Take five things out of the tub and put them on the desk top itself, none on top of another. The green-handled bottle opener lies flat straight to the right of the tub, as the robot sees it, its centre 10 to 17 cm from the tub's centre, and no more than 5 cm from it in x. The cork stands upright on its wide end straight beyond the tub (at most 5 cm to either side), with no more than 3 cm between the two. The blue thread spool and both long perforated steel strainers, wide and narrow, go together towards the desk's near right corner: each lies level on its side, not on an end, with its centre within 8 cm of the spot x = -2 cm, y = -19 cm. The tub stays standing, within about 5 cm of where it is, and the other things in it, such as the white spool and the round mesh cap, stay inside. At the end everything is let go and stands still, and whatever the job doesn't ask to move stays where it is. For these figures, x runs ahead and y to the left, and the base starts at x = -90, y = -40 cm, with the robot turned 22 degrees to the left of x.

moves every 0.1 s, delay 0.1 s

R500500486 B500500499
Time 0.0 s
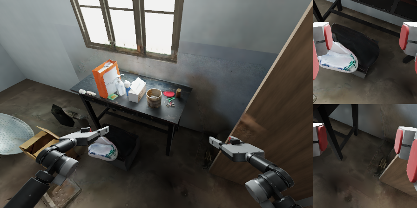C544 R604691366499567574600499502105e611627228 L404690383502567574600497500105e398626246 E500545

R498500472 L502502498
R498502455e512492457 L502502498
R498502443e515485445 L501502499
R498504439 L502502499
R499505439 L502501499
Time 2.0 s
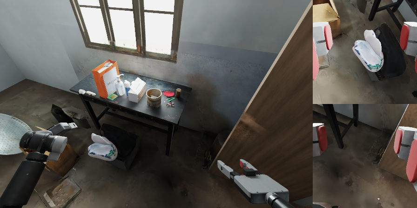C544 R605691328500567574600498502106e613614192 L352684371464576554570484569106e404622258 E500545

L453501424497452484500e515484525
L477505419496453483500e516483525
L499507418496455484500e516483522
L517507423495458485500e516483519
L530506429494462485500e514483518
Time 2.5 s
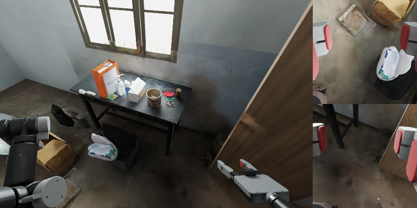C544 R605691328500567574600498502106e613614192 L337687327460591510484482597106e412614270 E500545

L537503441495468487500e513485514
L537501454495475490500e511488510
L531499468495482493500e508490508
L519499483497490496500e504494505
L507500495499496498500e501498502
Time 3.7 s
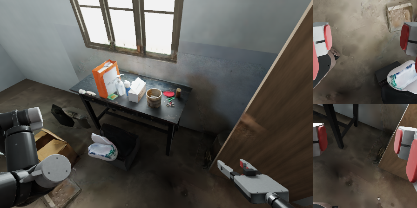C544 R605691328500567574600498502106e613614192 L355688300481597485436500577106e418606278 E500545

B518499487
B519498484
B519498483
B519497483
B519497482
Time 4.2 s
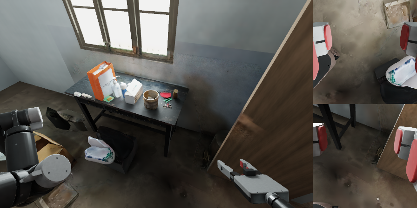C544 R603686328500567574600498502106e611609193 L353683300481597485436500577106e415601278 E500545

B519497482
B519498482
B519498482
B519498482
B519497483
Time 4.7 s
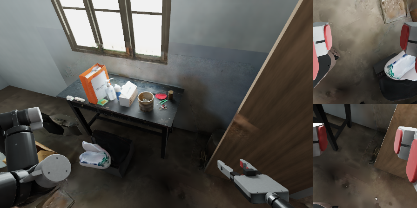C544 R603690326501567574600498500106e609614190 L353687301481597485437500577106e415605278 E500545

B519497483
B519497483
B519498483
B519498482
B519498482
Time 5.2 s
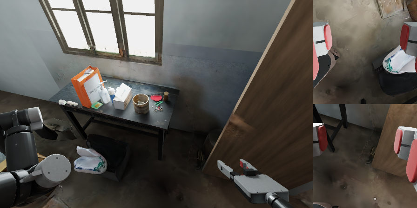C544 R601694327501567574600498501106e608617191 L351691301481597485437500577106e413609278 E500545

B519498482
B519498482
B519497483
B519497483
B519497483
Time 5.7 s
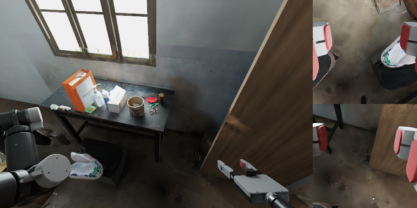C545 R603691326501567574600498501106e610614190 L353688300481597485437500577106e415606277 E500545

B519498482
B519498482
B519498482
B519498483
B520498483
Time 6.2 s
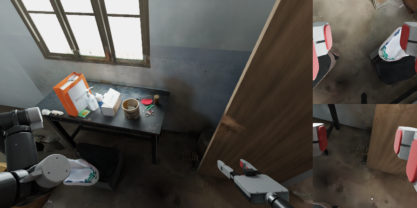C544 R602691328501567574600498501106e609614192 L352688302481597485437500577106e414606279 E500545

B520498482
B520498482
B519497482
B519497483
B519497483
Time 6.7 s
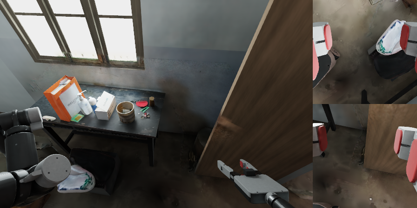C544 R600689331500567574600498502106e608612196 L350686303481597485436500577106e413604281 E500545

B519498483
B519498482
B519498482
B519498482
B519498482
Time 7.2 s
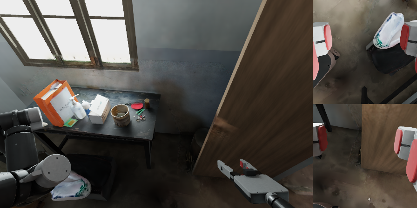C544 R603690327500567574600498502106e611613192 L353687299481597485436500576106e415605276 E500545

B519498482
B519498483
B520498483
B520498483
B520498482
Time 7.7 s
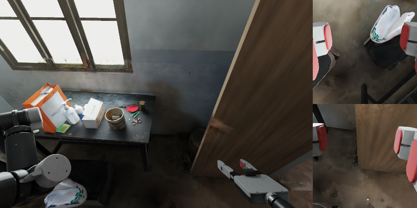C544 R601688328501567574600498500106e607611192 L351685304481597485437500578106e413603280 E500545

B519498482
B519498482
B519498482
B519497482
B519497482
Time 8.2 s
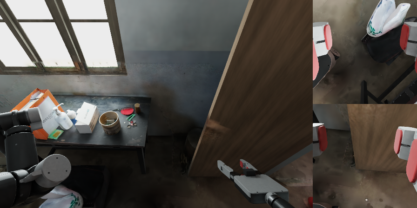C544 R602689331501567574600498501106e609612196 L352686306481597485436500577106e414604283 E500545

B519498483
B519498483
B519498483
B519498482
B520498482
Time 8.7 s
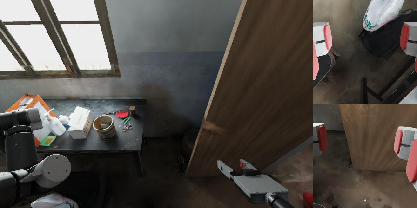C544 R604687326501567574600498501106e611610191 L354683301481597485437500577106e416601278 E500545

B520498482
B520498482
B519498483
B519498483
B519498483
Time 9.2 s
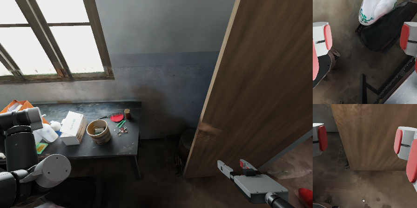C545 R603689324501567574600498501106e610612188 L353686298481597485436500577106e415604275 E500545

B519498483
B519498482
B519498482
B519498482
B519498482
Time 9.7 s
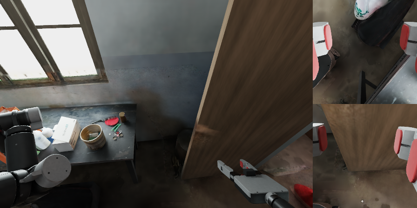C544 R602689326501567574600498500106e608612190 L352686303481597485437500578106e414604279 E500545

B520498483
B520498483
B520498483
B520498482
B519498482
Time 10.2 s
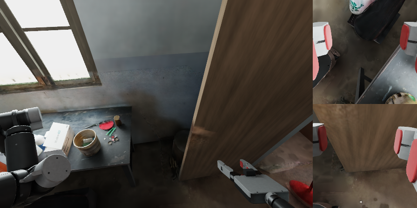C543 R603687327501567574600498501106e610611191 L353684301481597485436500577106e415602278 E500545

B519498482
B519498482
B519498483
B519498483
B519498483
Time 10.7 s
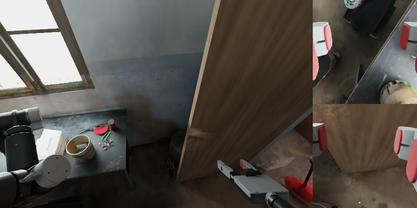C544 R603688327501567574600498501106e610611191 L353684301481597485437500577106e415602278 E500545

B519498483
B519498482
B519498482
B520498482
B520499482
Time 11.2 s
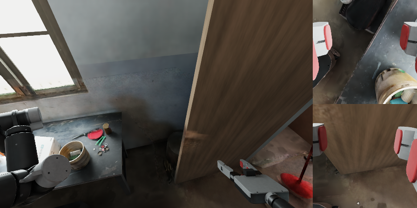C545 R604690327500567574600498502106e613613192 L354687298481597485435500576106e417605276 E500545

B520499483
B519499483
B519498483
B519498483
B519498482
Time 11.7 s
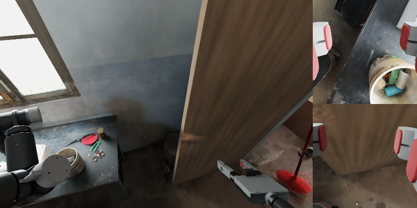C544 R600688331500567574600498501106e608611195 L350685304481597485436500577106e412603281 E500545

B520498482
B520498482
B520498482
B519498483
B519498483
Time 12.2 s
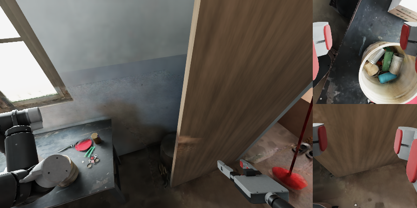C544 R603685326501567574600498501106e610608190 L353681300481597485436500577106e415599277 E500545

B519499483
B519499483
B519499482
B519498482
B519498482
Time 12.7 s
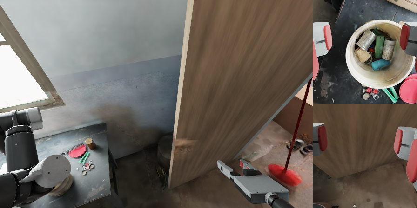C545 R605690329501567574600498500106e612613193 L355686304481597485437500577106e417604280 E500545

B520498482
B520498482
B515499487
B510500492
hold
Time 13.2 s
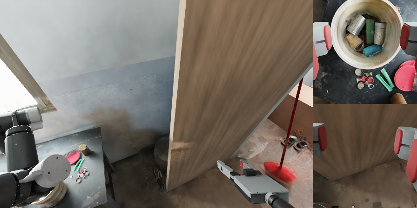C544 R607685327501567574600498501106e614608191 L357682302481597485437500577106e419600278 E500545

hold
hold
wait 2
L502500487497509494485
L504501474494518487485
L505501467492522484482
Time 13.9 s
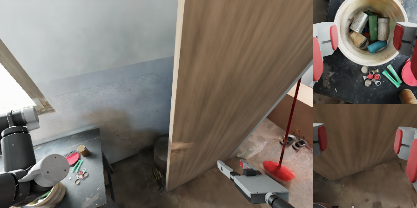C544 R607685327501567574600498501106e614608191 L358682297487598483445507583090e416600278 E500545

L505501464491525482483
L503508468492521485489
L502515475494516488488
L502525486496509493505
L499533496
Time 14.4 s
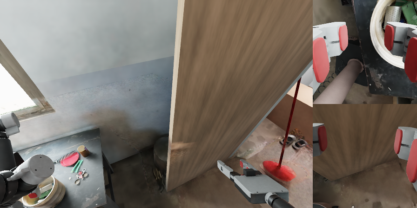C544 R607685327501567574600498501106e614608191 L360687282504596471484529594062e403602276 E500545

L501533498
L501530497
L501524496
L502520494
L501515496
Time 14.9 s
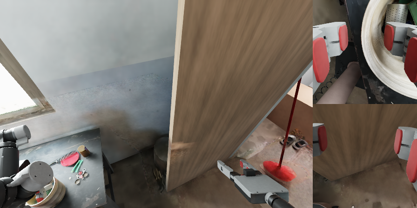C544 R607685327501567574600498501106e614608191 L361703281505595470486530594061e402605273 E500545

L500511497
L501509500500498500500
L501507502500496500500
L501503506500493500500
L502501509500490500500
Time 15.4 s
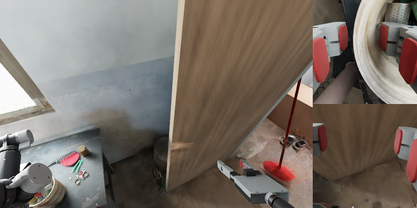C544 R607685327501567574600498501106e614608191 L361708280506595470481531593056e401606272 E500545

L501501510500489500500
L500501511500489500500
L500501511502489501505
L499501510505489502506
L500500508501489503522
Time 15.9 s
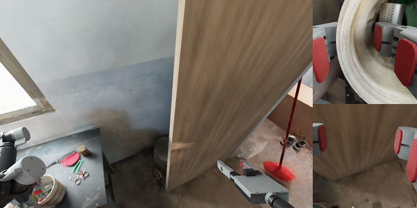C544 R607685327501567574600498501106e614608191 L362708285511596474462529588049e397603275 E500545

L502499505495489503523
L502494504495494502521
L500490504498498502517
L500482503499499501512
L500475502500500500505
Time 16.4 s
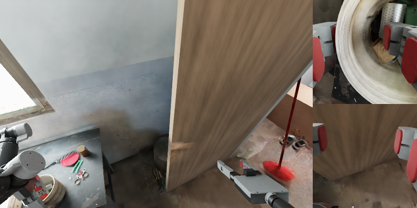C544 R607685327501567574600498501106e614608191 L363705287511595471448531580077e397600278 E500545

L500468502
L500463501
L500462503
L499463504
L491476517506501511500
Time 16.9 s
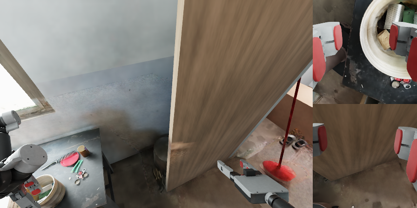C544 R607685327501567574600498501106e614608191 L363686287511595471448531580078e401598281 E500545

L483489530512502522500
L488497527511502520500
L491499523509502517500
L496500511504501508500
hold
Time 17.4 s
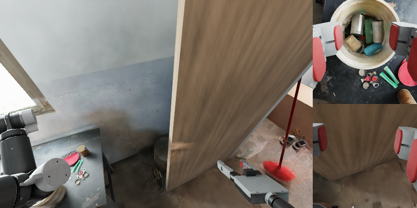C544 R607685327501567574600498501106e614608191 L355681300480597487446500584079e418601276 E500545

hold
hold
hold
hold
hold
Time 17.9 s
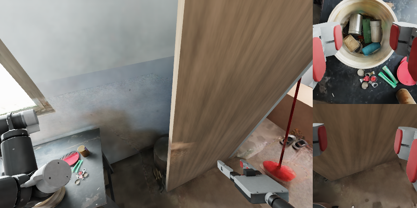C544 R607685327501567574600498501106e614608191 L355681300480597488446499584079e419602276 E500545

hold
hold
L505501488499500491494
L511502475498500481495
L513503464496499473491
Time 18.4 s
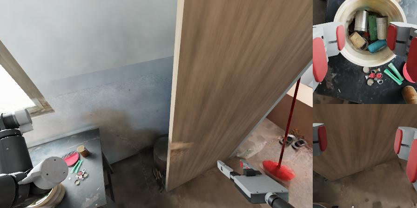C544 R607685327501567574600498501106e614608191 L357682296490599486447506584072e414601277 E500545

L515504458495499468491
L508515472497499479500
L502527486499499491500
L502533493499500496500
L500535497
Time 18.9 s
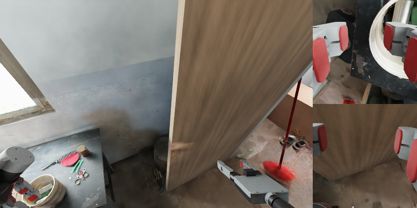C544 R607685327501567574600498501106e614608191 L363691282526595481454530583061e391599277 E500545

L501530498
L501523498
L500518500
L500515500
L500512500
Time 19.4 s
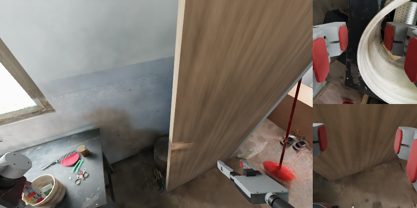C544 R607685327501567574600498501106e614608191 L363705282527594480454531583061e389601274 E500545

L500509501
L499504505500495500500
L499501508500490500500
L499499509500489500500
L498497510500488500500
